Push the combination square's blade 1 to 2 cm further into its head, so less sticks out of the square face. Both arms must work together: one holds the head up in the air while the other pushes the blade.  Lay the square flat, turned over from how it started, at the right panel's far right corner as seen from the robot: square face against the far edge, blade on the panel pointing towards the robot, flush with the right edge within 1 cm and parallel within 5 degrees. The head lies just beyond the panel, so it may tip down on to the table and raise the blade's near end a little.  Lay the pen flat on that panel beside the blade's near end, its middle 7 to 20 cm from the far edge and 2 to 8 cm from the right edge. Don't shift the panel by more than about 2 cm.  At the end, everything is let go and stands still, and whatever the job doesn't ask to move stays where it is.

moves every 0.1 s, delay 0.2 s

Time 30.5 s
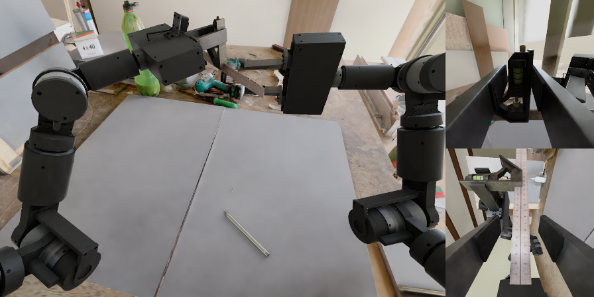C547 R506560358401507513507600503050e588604302 L494543375583493556556499417027e413600291 E495545

R500500500500500500474
R500499500500500500477
R500499500500500500477
R500500500500500500477
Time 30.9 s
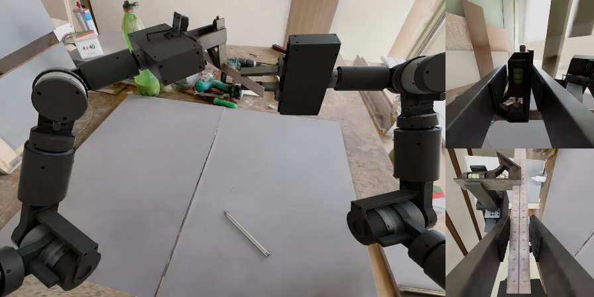C547 R505560358401507513507600503023e587604302 L494543375583493556556499417027e413600291 E495545

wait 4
R499499501
R498499503
R498500503
R498500502
R498500502e509496502
R498500502e511496503
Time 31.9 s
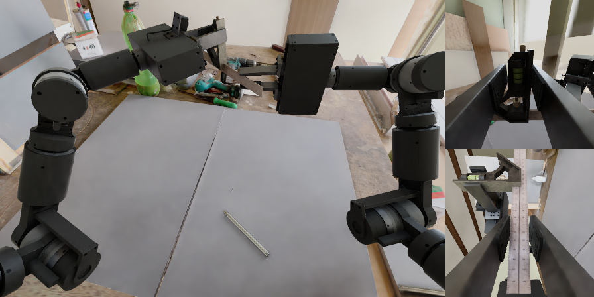C547 R504561359401507513507600503023e588603302 L494543375583493556556499417027e413600291 E495545

R499500503
R499499503
R499499502
R499500502
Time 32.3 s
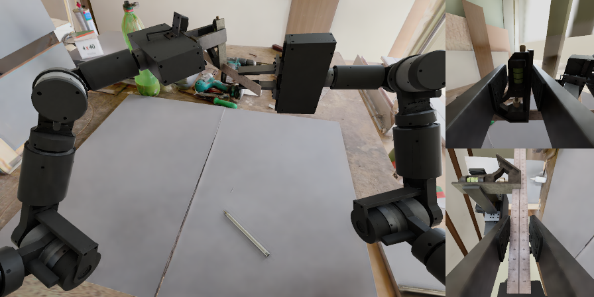C547 R504561360401507513507600503023e589602303 L494543375583493556556499417027e413600291 E495545

R498500502
R498499503
R498500503e506496502
R499500502e507496502
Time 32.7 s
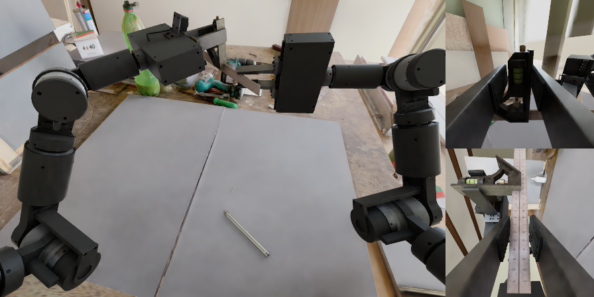C547 R503561361401507513507600502023e590602303 L494543375583493556556499417027e413600291 E495545

hold
hold
hold
hold
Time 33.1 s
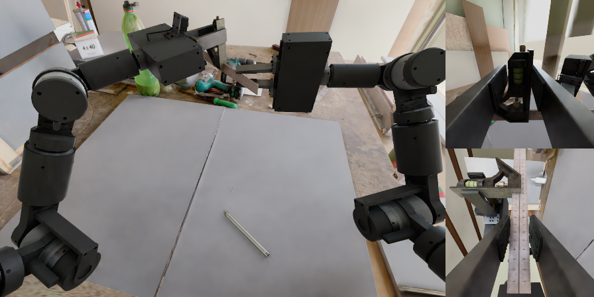C547 R503561362401507513507600503023e591601303 L494543375583493556556499417027e413600291 E495545

L500499500500500500523
L500499500500500500523
L500499500500500500514
hold
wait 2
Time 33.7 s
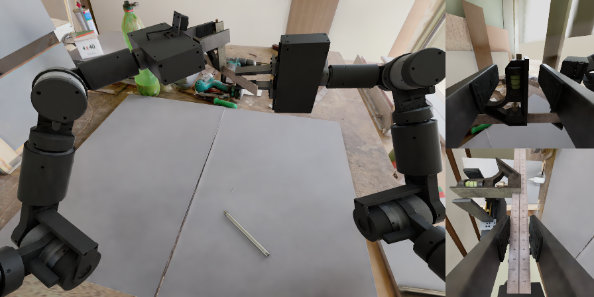C547 R502562362401508513508600502023e591601303 L494542375583492556556500417050e411600291 E495545

L494501496
L488501492
R506504502501501497490 L480502486e470508499
R511509503501502493490 L474503481e459510498
R522519506502505488490 L478504486
R531526509503507484490 L484503491
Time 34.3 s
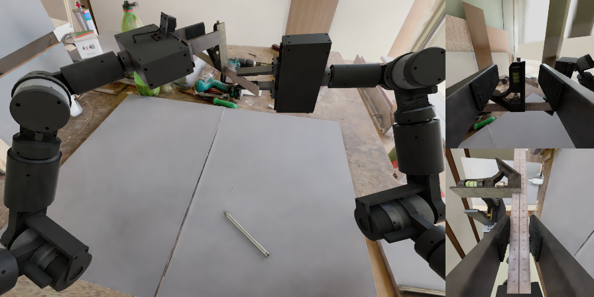C547 R505564363402513515513599502023e594600304 L486542369583492556556500417050e405602291 E495545

R540533512503509480490 L492501495e482500499
R546537513504510476490 L498500499e483497501
R548538513505510475490
R549537514505510476490
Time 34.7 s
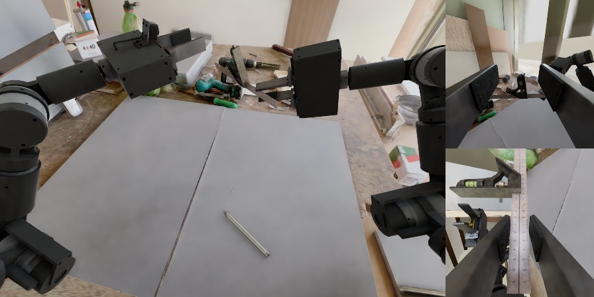C547 R522578367413540528542591503023e603598304 L482543367583492556556500417050e397604290 E495545

R549536516504510476490
R550535518504511475490 Le490497501
R550533520505511475490e506495500 Le488496501
R550531522505511475490e502497500
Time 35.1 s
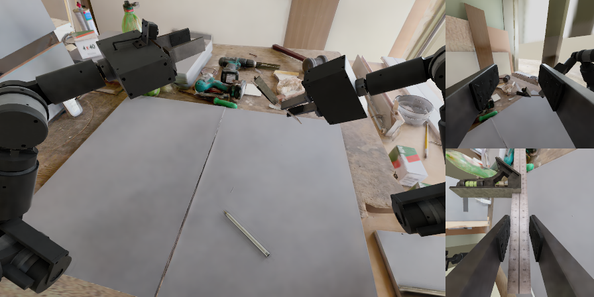C547 R545595374442568544576565499023e612595303 L482543366583492556556499417050e395603290 E495545

R550528524504511476490
R550526525504510476490
R551525526504510475490
R551525527504510475490e494502500
